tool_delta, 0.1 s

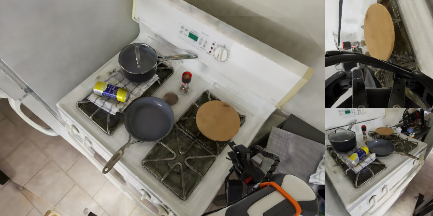R 249 716 202, -23 50 83, 13 86 -49, 44. Camera 827, 1 89 45, 100 -1 0

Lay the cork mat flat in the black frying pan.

R532524527511493496501
